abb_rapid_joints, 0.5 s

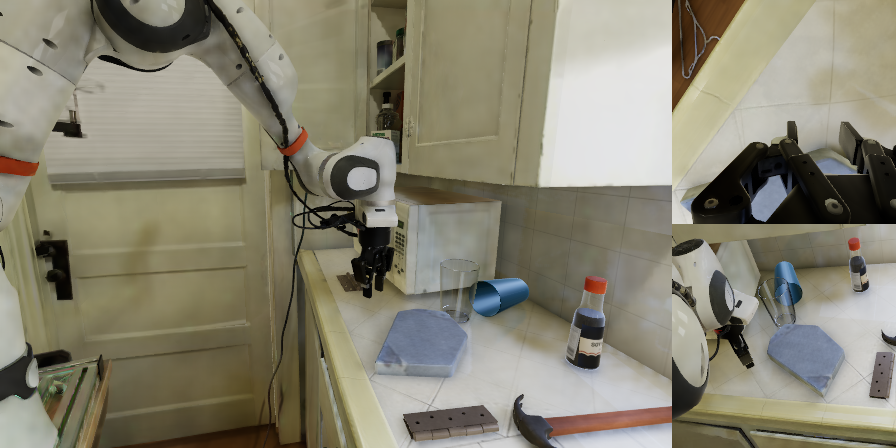R joints 5 28 2 -107 1 137 74, 642 84 66, 2 4 -100, 93 37 3, 44. Camera 236 -530 366, 44 88 -19, 89 -45 0
MoveAbsJ [5.1,27.6,2.0,-106.5,1.0,136.9,74.2], vmax, fine, tool0;
g_MoveTo 43.9;

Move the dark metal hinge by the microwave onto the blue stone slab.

MoveAbsJ [21.2,44.7,-2.4,-77.7,2.2,124.2,116.3], vmax, fine, tool0;
g_MoveTo 44.1;
